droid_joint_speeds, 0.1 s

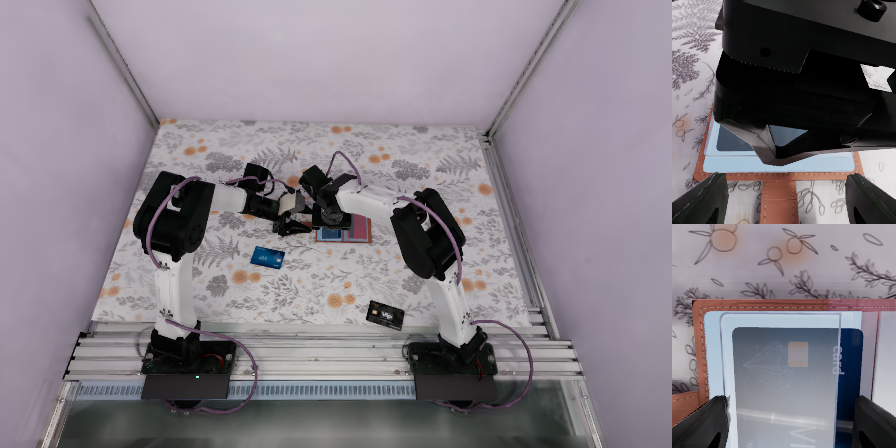R joints 43 127 93 -44 9 41, 363 -16 17, 26 1 -97, -1 -100 -1, 58. L joints -16 123 66 -7 60 60, 360 49 37, -3 -90 -44, -100 2 2, 58. Camera -110 4 850, 49 -4 -87, 0 -100 4

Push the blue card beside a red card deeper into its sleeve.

[0.01, 0.02, 0.02, 0.02, -0.01, 0.00, 0.48, 0.00, 0.00, 0.00, 0.00, 0.00, 0.00, 0.38]
